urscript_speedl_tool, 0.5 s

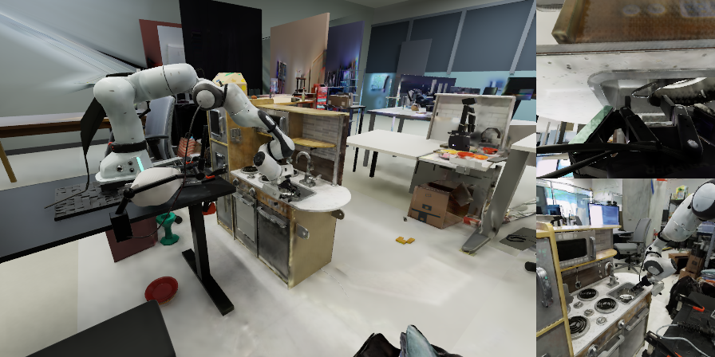R 148 579 1205, 55 72 43, -61 0 79, 50. Camera 590, 0 38 93, 100 0 0

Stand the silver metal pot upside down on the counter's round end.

speedl(in_tool([0.014, -0.001, 0.020, 0.00, 0.00, 0.00]), a=5)
rq_move(110)
